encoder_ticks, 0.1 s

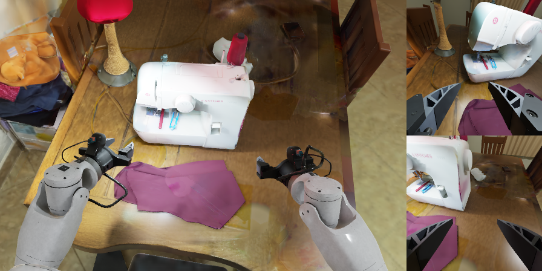R joints 101 27 -110 -120 76 44 -22, 489 -217 195, 74 27 -62, 34 -94 0, 89. L joints 102 -67 -98 -126 -41 55 7, 463 233 167, 83 -20 -53, -13 -98 17, 67. Camera 3 2 1039, 53 0 -85, 15 -98 10
3201,2353,798,681,2917,2554,1796,89,3213,1281,934,610,1580,2673,2130,67

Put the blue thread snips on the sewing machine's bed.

3201,2353,798,681,2917,2554,1796,90,3285,1376,816,592,1557,2678,2048,79
